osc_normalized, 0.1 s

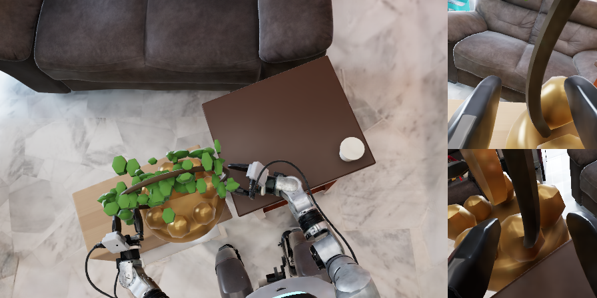R 353 33 812, 51 85 -13, 83 -53 -17, 53. L 343 332 814, 99 -11 -8, -9 -97 24, 52. Camera 135 14 1859, 27 1 -96, -29 -95 -9

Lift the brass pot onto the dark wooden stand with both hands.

[0.006, 0.010, -0.003, 0.000, 0.000, 0.000, -0.32, 0.014, -0.001, 0.001, 0.000, 0.000, 0.000, -0.31]
